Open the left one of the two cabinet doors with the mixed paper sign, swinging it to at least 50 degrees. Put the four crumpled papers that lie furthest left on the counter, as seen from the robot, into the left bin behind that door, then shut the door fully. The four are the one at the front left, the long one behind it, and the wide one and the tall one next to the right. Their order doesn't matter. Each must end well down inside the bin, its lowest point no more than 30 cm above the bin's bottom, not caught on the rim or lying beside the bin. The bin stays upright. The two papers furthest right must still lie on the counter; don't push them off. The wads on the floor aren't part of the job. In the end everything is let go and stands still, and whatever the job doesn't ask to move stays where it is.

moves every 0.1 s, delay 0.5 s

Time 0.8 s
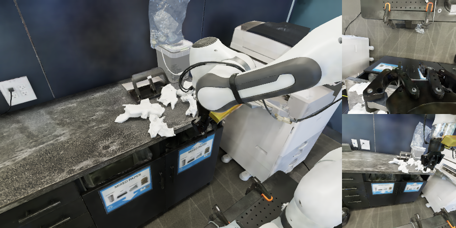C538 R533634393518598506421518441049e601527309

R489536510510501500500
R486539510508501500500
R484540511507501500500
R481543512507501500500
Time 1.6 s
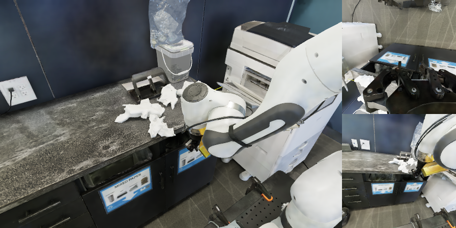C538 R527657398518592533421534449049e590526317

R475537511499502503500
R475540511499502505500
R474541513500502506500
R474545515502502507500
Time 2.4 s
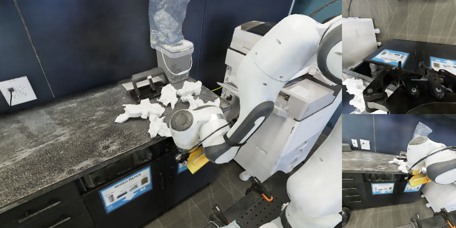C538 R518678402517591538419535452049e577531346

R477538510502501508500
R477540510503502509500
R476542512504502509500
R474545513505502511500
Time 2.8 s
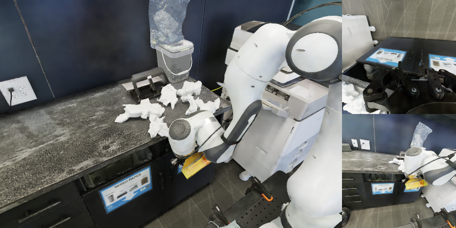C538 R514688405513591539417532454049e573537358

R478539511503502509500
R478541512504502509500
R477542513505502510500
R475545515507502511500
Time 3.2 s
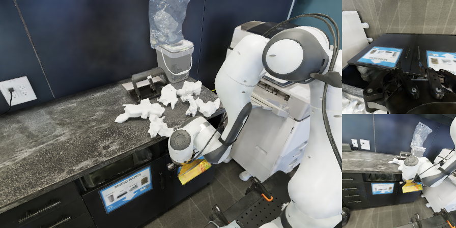C538 R509699407507591542414527456049e568545368

R479538513506502509500
R479540513506503509500
R478541514507504510500
R477543516508504511500
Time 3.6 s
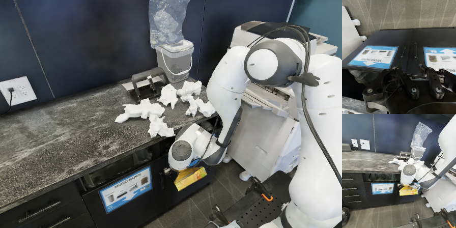C538 R504711410498589545411519458049e563555377

R480539513507503509500
R481536511507503509500
R482531510506503508500
R483527510506502508500
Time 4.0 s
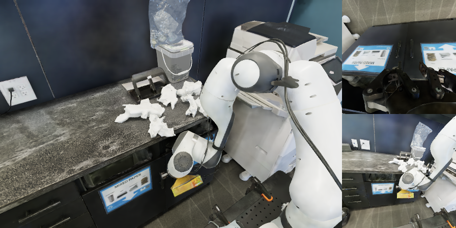C538 R499722413491586550409513462049e559566383

R485522509506502507500
R487519508505501506500
R488515506504501505500e499523508
R489513505504501504500e502521509
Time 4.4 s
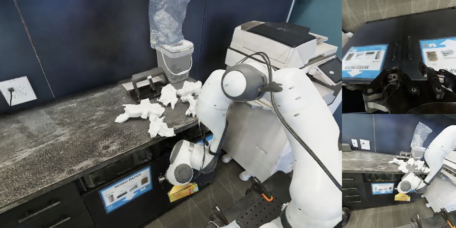C538 R495731415486583555407507465049e556575387

R490511505504501504500
R492511505503501504500
R493511505503501504500
R494508505502501503500e510517511
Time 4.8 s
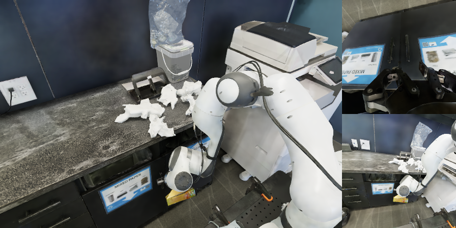C538 R493738417483579558406503467049e554582389

R495505504e510514510
R496503503
R498502503
R498501503
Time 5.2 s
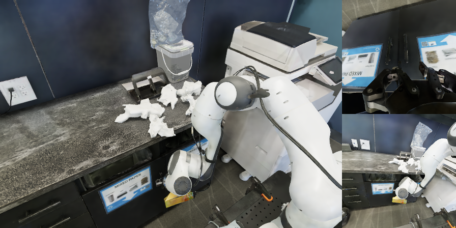C538 R491741418481577561405502468049e554587391

R498501502
R498501501
hold
hold
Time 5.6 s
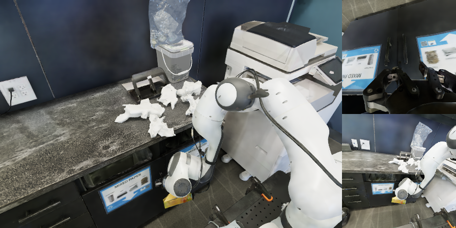C538 R490742418480576561405500470049e556590392

hold
hold
hold
R498510510496499499500
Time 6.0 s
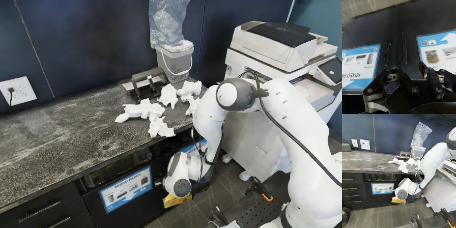C538 R489743419480576562405500469049e556591393

R496521520493499498500
R494531527489498497500
R495539531487498496500
R494544531487499496500
R493538523490500497500
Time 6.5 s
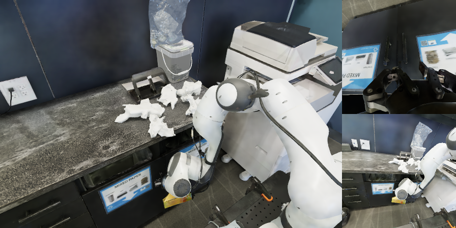C538 R489743420480576562405500469049e557592394

R491537518492500498500
R489536515493499498500
R490532512494499499500
R490527511495500500500
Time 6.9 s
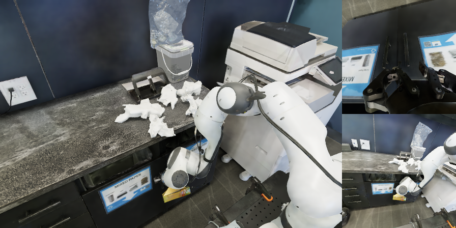C538 R488749427480580556406501466049e559597396

R492519506496500500460
R493511502497500500460
R494506499497500500460
R494502498498500500463
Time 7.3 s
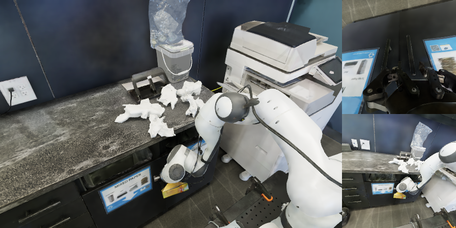C538 R487758434482584551406501466049e560608397

R494501497498500500472
R498501499499501500481
R501501501499501500486
R501501500499501500486
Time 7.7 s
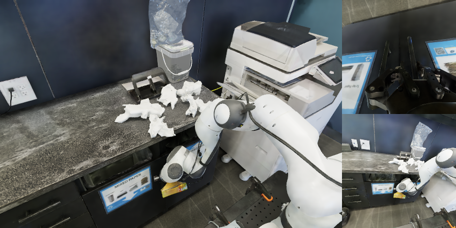C538 R486764437483585550406501466033e560614396

R501501500499501500486
hold
hold
hold
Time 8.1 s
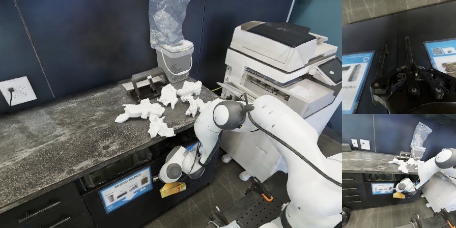C538 R485764436482585549406500465014e559615396

hold
R507501486499503500490
R514501473498505499490
R519501462497507499490
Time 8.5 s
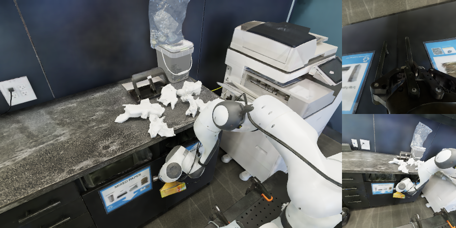C538 R485764436482586548406500465014e559615396

R524501450497509499490
R526501442497509499490
R523501446497508499490
R521501445497507498490
R520501445497507499490
R517500449497506499490
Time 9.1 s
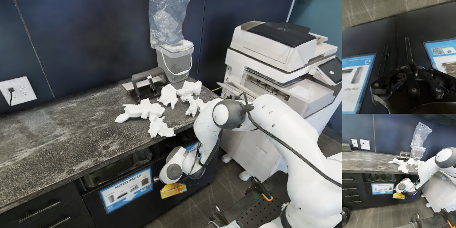C538 R487764432484586548405500469014e558613396

R515500452497506499490
R511500463498504499536
R508500473499502499536
R506500481499501499536
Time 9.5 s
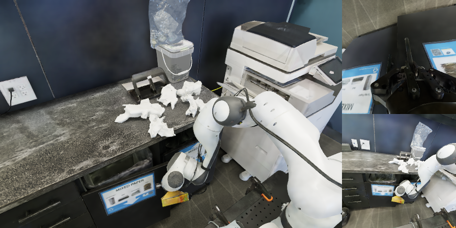C538 R491764422488587547403500476014e558609396

R503497490501502500527
R501495495501502500518
R501494497502502500509
R500494496
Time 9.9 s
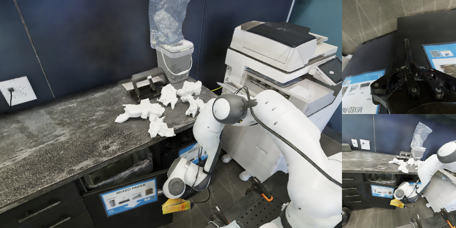C538 R494764412491589546402500480018e557607395

R499494497
R498494498
R499495501
R500495502
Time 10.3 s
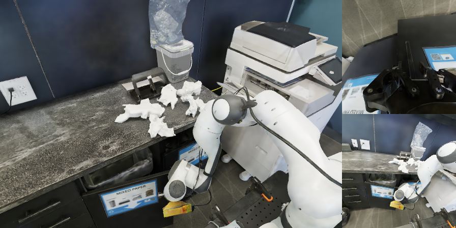C538 R496765409492589545402500481049e557608395

R501497502
R501498501
hold
R505487487
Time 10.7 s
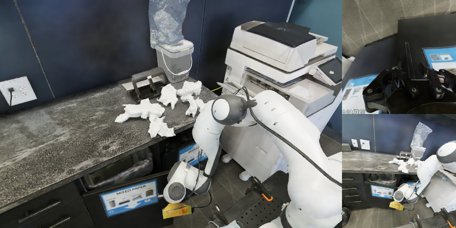C538 R495765408492589546402501482050e556607395

R509473474501500501500
R509450472502500501500
R506432475503499501500e513439498
R503419488504499501500e519430496
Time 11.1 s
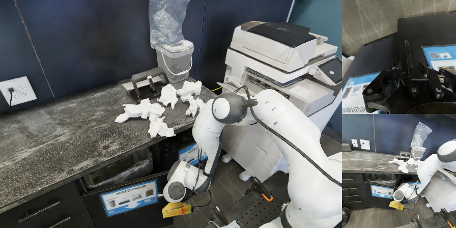C538 R495764408492588546402500482050e556606395

R502413497503499501500
R499414509502500500492
R494417518502499500492
R485433526502498499495
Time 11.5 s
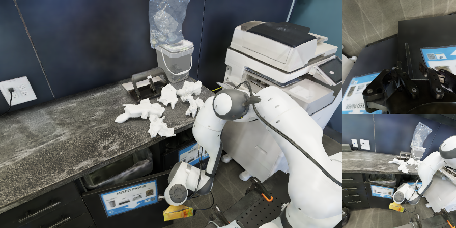C538 R497758402492588547402500482050e556599394

R478450529501497500500
R474466528500497500500
R469482530498497500500
R463493533498497501500
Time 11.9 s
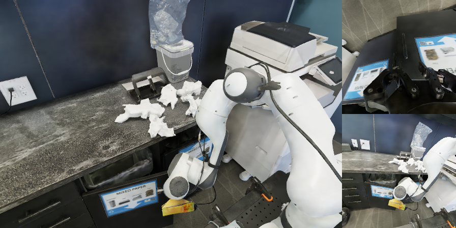C538 R495735401491586549401499484045e560581392

R458500537497497501500
R463505528497497501500
R461516526496497501500
R459525525496497501500
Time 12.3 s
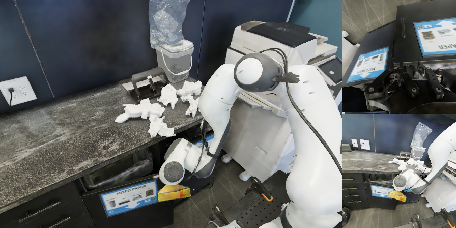C538 R491719409493584553401501484042e563570388

R460529525496497501500
R464541519497498501500
R469551512497498501500
R477545507497498501500
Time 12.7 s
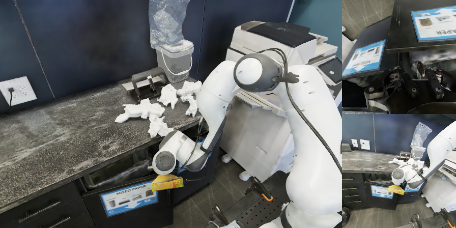C538 R484715418493583555401502484042e563571389

R481542494497498501500
R485537485498499501500
R489526474498500501500
R493518465499502501500
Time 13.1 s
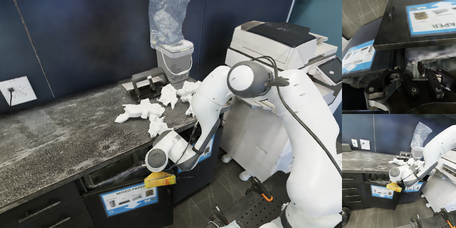C538 R476721423493584554401501484042e559579391

R497513457499503501500
R498509467
R500507466498503501500
R502504465498504501500
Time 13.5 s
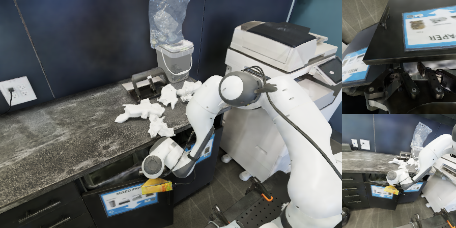C538 R474729419493585552401502485042e555586391

R504503460498506501500e491497493
R503502468498505501500
R502501464498504500500
R501500462498505500500
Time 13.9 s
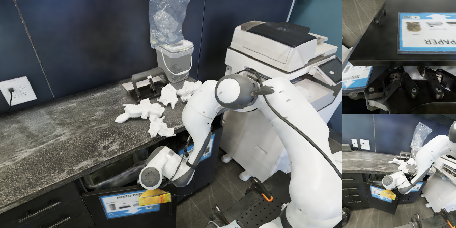C538 R473732406494586551401501487042e551587389

R501498458498505500500
R499498467498504500500
R497498465498504500500
R495498463498505501500
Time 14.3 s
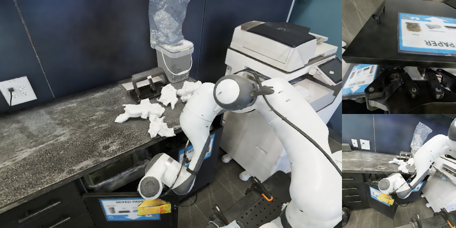C538 R475733395496587550400500492042e549586387

R493498461498506501500
R492499467498505501500
R490501470498504501500
R489502474497504501500
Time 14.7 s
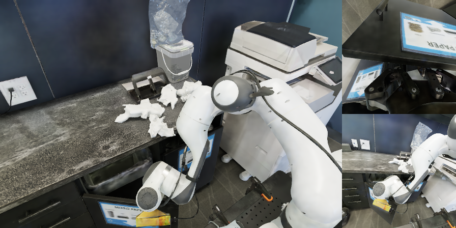C538 R476733385499588548400501495042e546586385

R489503478497504501500
R489504481497504501500
R489505483498503501500
R490505485498503500500
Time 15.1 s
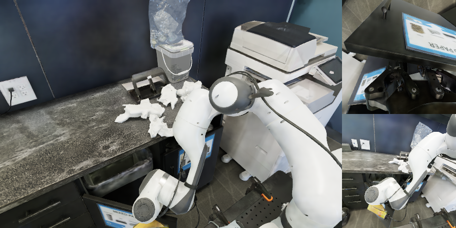C538 R476732374501588547400501500042e543585382

R490506487498503500500
R489506488498503500500e498517504
R488506489498502501500e499518505
R488506489497503501500
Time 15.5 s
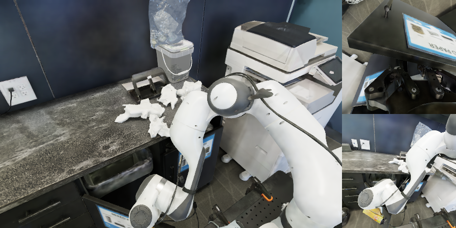C538 R475732367501589546400500502042e541585380

R488507492497502501500
R488507495497502501500
R489507498497502501500
R488507500497502501500
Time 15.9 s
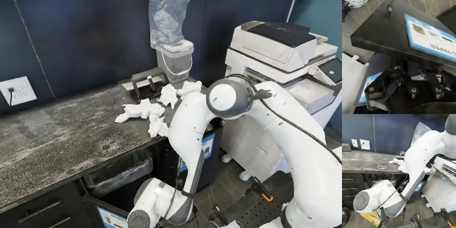C538 R475731363503588547400501504042e540586379

R488506501497502501500
R488506501497502501500
R490506500497502501500
R494506499
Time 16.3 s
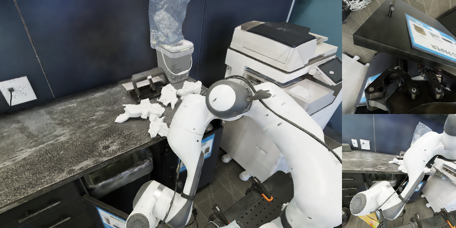C538 R475731361503589546400501504042e539587379

R497504499
R499502499
hold
hold
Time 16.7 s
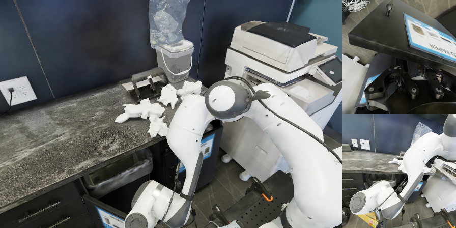C538 R473732361503589546400500506042e539588379

R499498501
R500498502
R500480517503500500540
R501463532506501500540
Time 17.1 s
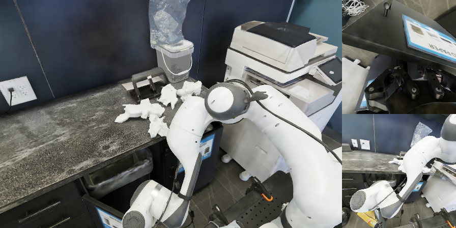C538 R472734361503590543400500507042e540591380

R502446546508502499537
R505435552509503498528
R509430553509504498520
R512429551510504498511
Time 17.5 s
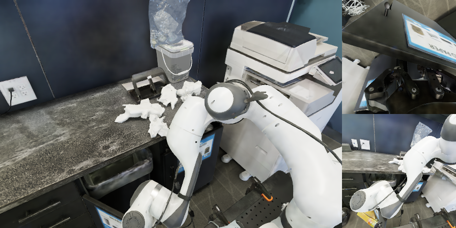C538 R472733361503590543400501507045e541590381

R514430550510503497500
R514431549510503497500
R514431549510504497500
R514432549510504497500e521448478
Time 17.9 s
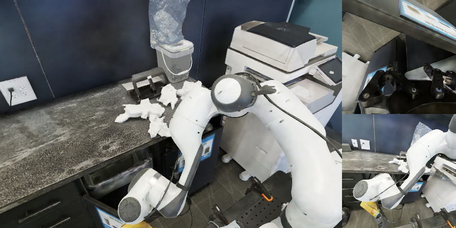C538 R469722373504588548400500509075e544584382

R514432549511504497500e519450475
R513432549511505497500
R513431549512505497500
R511431549513506497500
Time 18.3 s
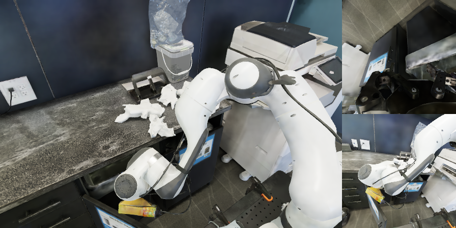C538 R469704388507583555401500512082e551572382

R510431549513506497500
R508432549514507497500
R508433548514508497500
R507433548515508497500
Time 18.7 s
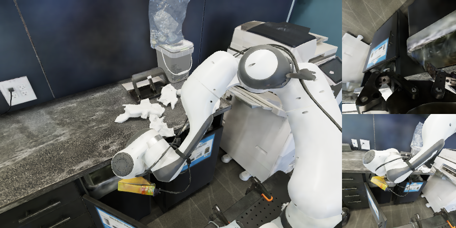C538 R471686403511578561401501516082e556561378

R506452533511506498500e499484481
R506470519506504498500e498488484
R505485507503503499500
R504491501502502499500
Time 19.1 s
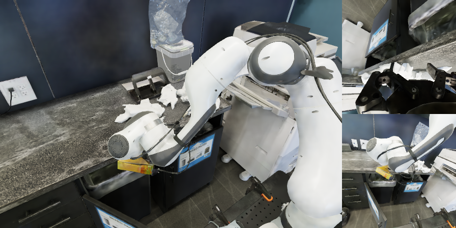C538 R472668419516569571402501522082e560554374

R503492500
R503492501
R503492501
R502494501
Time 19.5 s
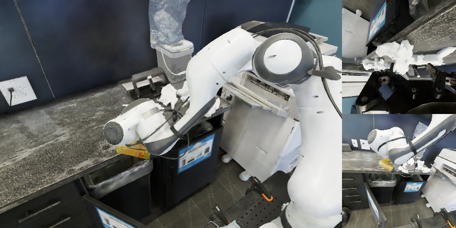C538 R473655428520562576404500526082e561551371

R501497500
hold
R501502500
R501503500
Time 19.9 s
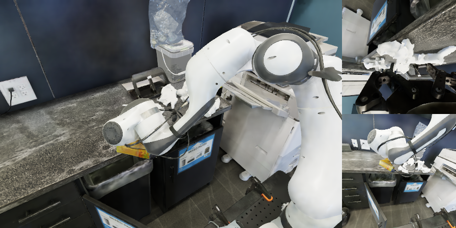C538 R473655429522561576404500527082e560550370

R501503499
R500503499
R500503499
R502516505
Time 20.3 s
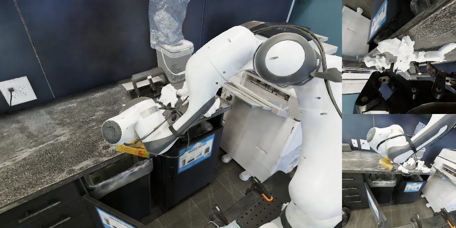C538 R474653429522560577404500528082e560549368

R503530511
R502532513
R499538517
R497541520
R495539522501499503500
R494537523501499503500
R492532521501499503500
R490528518501499504500
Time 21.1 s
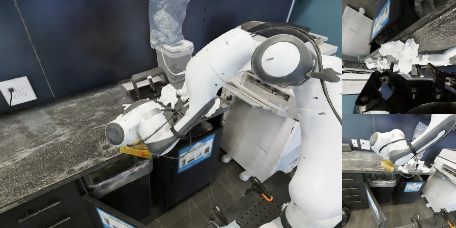C538 R477658431525561576404503529082e559551370

R489522514501499504500
R488517512501499504500
R488512508501499504460
R488508506501499504460
